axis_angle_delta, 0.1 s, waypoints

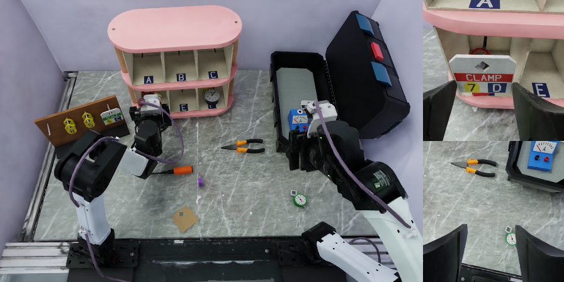R 202 -232 283, 80 16 -58, 20 -98 0, 54. L 453 185 135, 99 12 0, 12 -99 0, 63. Camera -185 13 961, 52 -3 -85, -2 -100 2

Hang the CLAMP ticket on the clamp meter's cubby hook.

right position: -0.1 0.0 0.0; rotation: -0.02 0.00 -1.00 0.3; gripper: 5.4
left position: 0.6 0.0 -0.2; rotation: 0.26 0.74 -0.63 1.6; gripper: 2.3
